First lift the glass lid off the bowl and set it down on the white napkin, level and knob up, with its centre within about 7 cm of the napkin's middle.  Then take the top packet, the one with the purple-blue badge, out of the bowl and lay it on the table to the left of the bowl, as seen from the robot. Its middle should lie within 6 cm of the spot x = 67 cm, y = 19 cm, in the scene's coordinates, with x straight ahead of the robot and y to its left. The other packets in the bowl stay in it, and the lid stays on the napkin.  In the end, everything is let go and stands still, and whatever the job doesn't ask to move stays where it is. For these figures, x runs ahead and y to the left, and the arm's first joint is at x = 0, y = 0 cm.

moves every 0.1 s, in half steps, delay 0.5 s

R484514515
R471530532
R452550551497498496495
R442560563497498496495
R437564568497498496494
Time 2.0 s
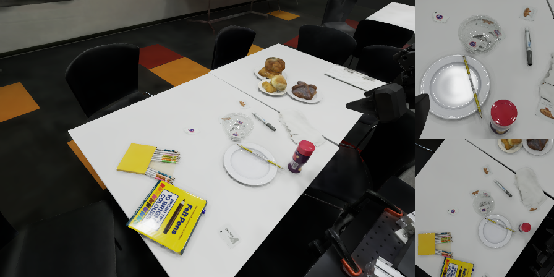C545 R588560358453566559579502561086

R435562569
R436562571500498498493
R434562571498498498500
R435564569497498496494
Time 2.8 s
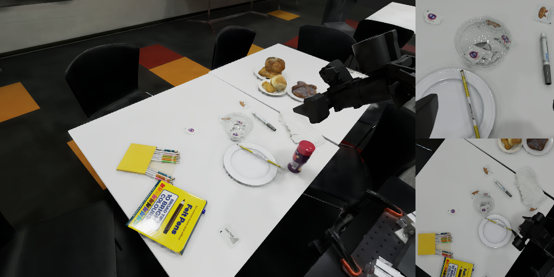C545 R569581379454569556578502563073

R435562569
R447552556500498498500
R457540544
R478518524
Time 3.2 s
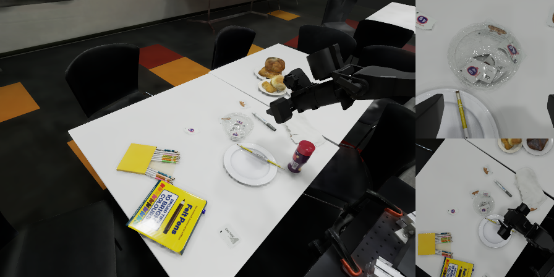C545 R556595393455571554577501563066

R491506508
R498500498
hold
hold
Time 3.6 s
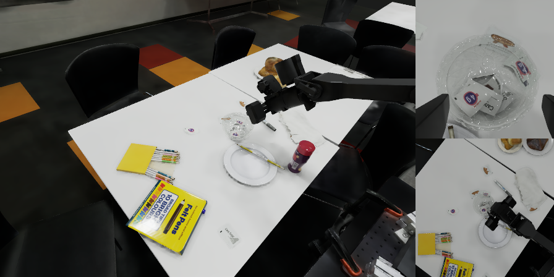C545 R545608405456573552577501564060

R486516513498500498483
R472532525498500498483
R469538528500500500482
R474534525
R479524520500500500490
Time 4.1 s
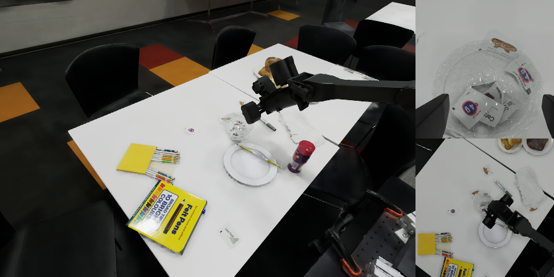C545 R544610407456573552577500564060

R485518517
R491508508
R496502503
R498500500500500500472
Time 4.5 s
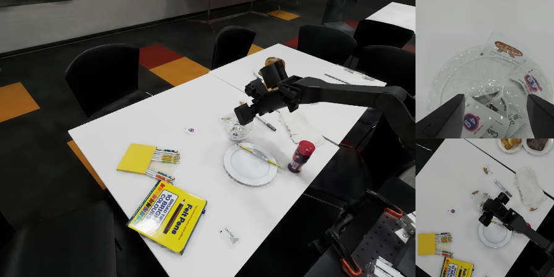C545 R539616411456573552576500565033

R498498500500500502472
R498498500502500502485
R500500498500500500487
R500502498500500498487
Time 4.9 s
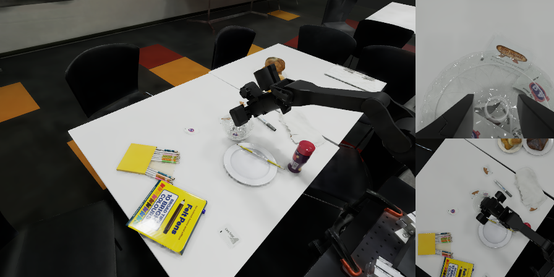C545 R537619414456574551576500565028

R500500500500500500487
hold
hold
hold
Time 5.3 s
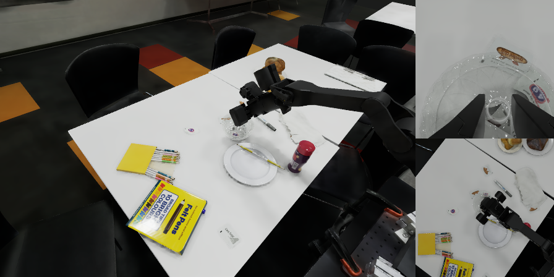C545 R536619414456573552576500565014

hold
hold
hold
hold
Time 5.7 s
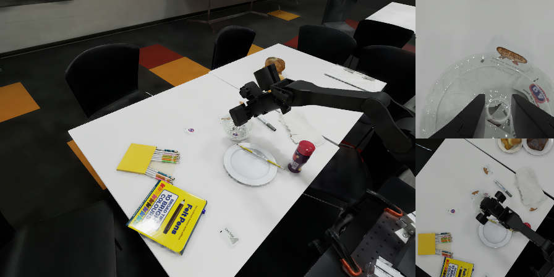C545 R536619414456573552576500565014

R504476501
R507450503
R534444508502506500490
R559448514502510502490
R591478520500516502490
R610496525500522500490
R614500526502524500490
R614502524502524500490
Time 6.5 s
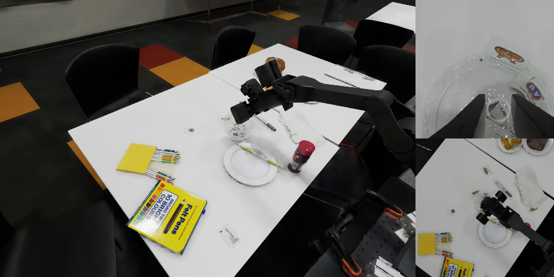C545 R538615414457574551577500564014

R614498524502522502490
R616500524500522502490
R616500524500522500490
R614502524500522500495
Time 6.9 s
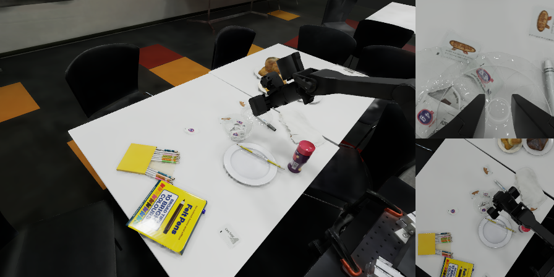C545 R556611418463574556584500554014

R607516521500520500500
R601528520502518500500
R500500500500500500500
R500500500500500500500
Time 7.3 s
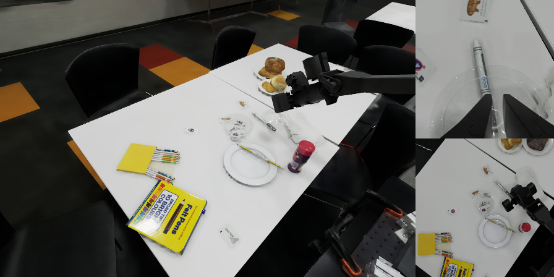C545 R580611423473573562592500540003

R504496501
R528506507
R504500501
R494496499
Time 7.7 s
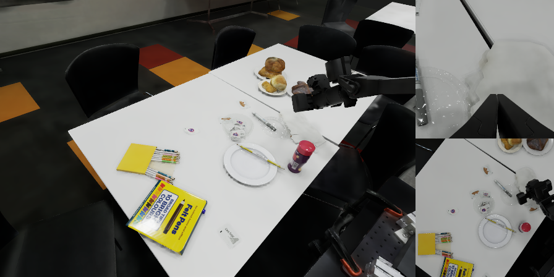C545 R600614426481574565596500528000

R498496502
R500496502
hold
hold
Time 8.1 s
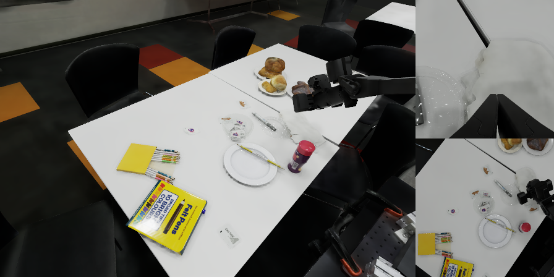C545 R600614426481574565596500528000

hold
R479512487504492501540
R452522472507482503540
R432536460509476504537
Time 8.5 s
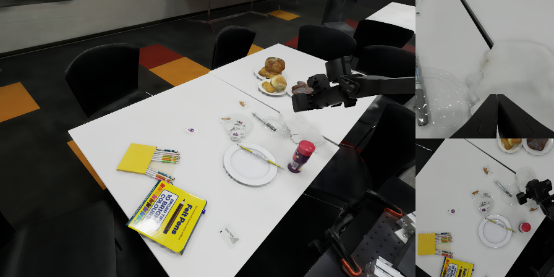C545 R599613426481573565596500528000

R425540457509476504515
R437538465507484503500
R448536471504492501500
R473522485
R493508493
hold
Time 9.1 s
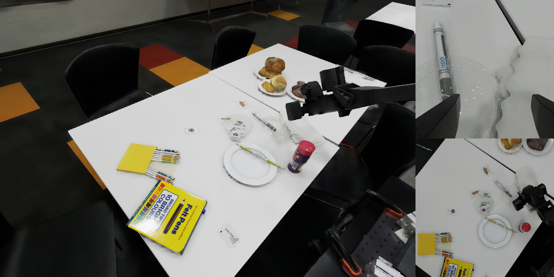C545 R589618421471570566592501539046

hold
hold
hold
R492514514500500498488
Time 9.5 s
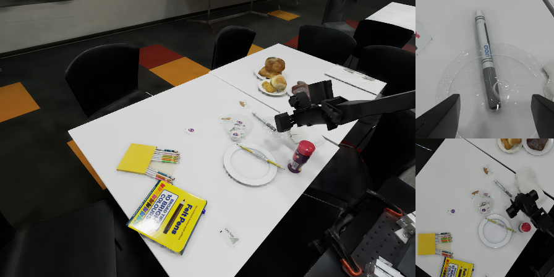C545 R580624415467567566589500545046

R487528529500500498488
R485530529500500500495
R490522524
R494510513
R497502505
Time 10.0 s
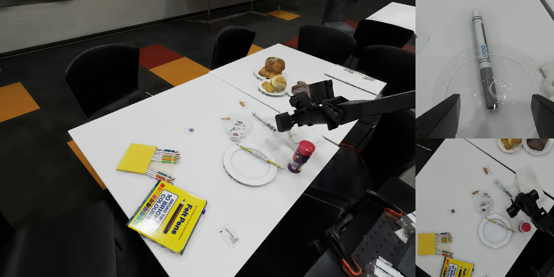C545 R581624416467567566589500545041

R498500500500500500471
R500500500500500500471
R500500500500500500485
R500500500500500500487
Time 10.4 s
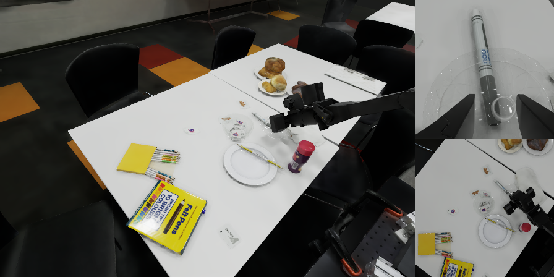C545 R578629421467568566589500545028

R500500500500500500487
R500500500500500500487
hold
hold
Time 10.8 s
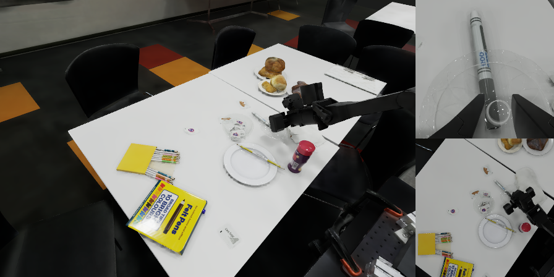C545 R578629421467568566589500545014

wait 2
R502480502
R504460501
R519450507498504498490
R535448512496506499490
R560470516491512497490
R579486518491516496490
R585496521489518494490
R585496521489518494490
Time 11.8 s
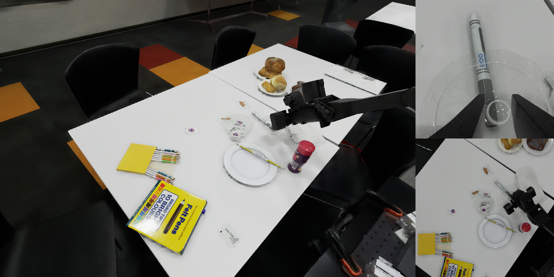C545 R579627421468569565590500544014

R573506519491514496490
R564524517493512495490
R541534511495506497490
R517536505
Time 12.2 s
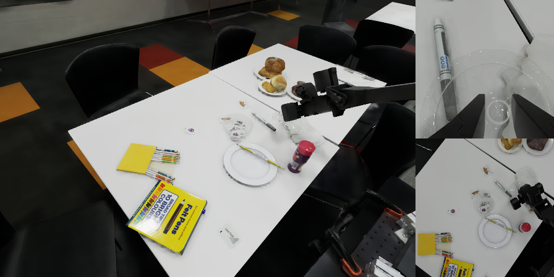C545 R591621424475573563593500536014

R504528501
R500522502
R500508502
hold
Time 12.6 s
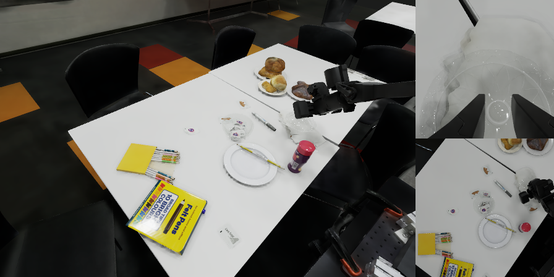C545 R606624427484578560596499527014

hold
hold
hold
R500500500500500500527
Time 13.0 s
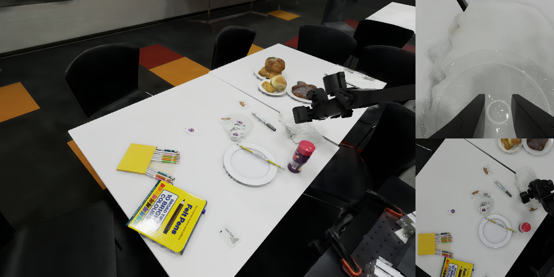C545 R607629427484579560596499527014

R500500500500500500527
R500498500502500500524
hold
hold
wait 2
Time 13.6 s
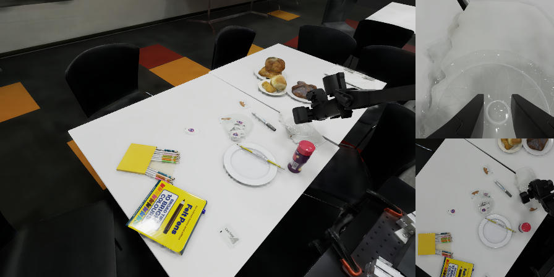C545 R607630427484578560596499527026

hold
hold
hold
hold
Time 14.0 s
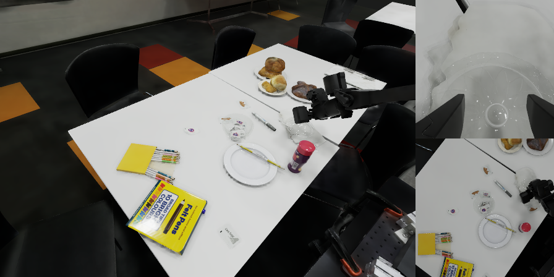C545 R607629428484578561596499527040

hold
R501472496
R501446492
R471436485506472479500
R443440478511446457500
R413452469516422434500
R403458469519410425500
R397468470522406421500
R397474468522406421500
R399490468522408421500
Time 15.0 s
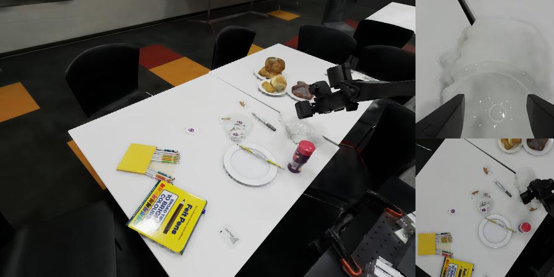C545 R604620425484578561592490538040

R399500468524408418500
R397510468524408418500
R399512470523410416500
R397512470523410416500
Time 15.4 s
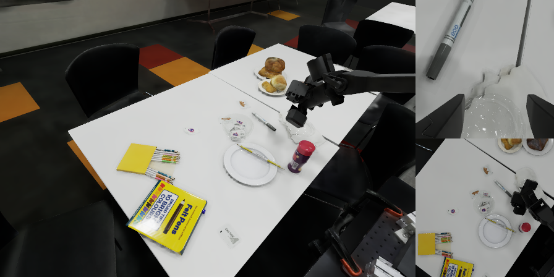C545 R584613419484578560536448577040

R399514468522410417500
R404528475520414419500
R411544482518420421500
R440560497512446445500
